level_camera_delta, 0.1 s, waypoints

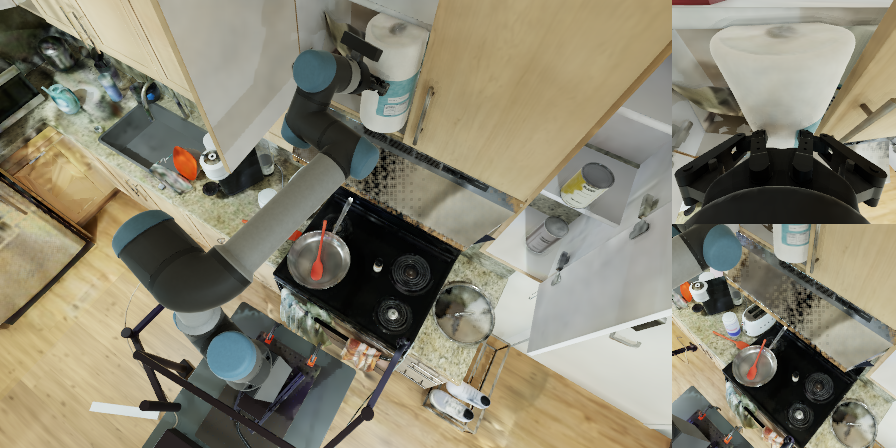R 101 664 754, 51 61 60, 76 1 -65, 41. Camera 1825, 0 89 46, 100 0 0

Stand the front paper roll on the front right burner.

R486502482500499500461
